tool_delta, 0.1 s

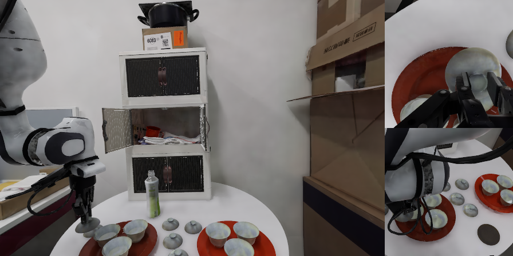R -376 331 549, -1 100 3, -26 -3 97, 26. Camera 459, 0 6 100, 100 4 0

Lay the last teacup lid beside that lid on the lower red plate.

R529517503504500521475
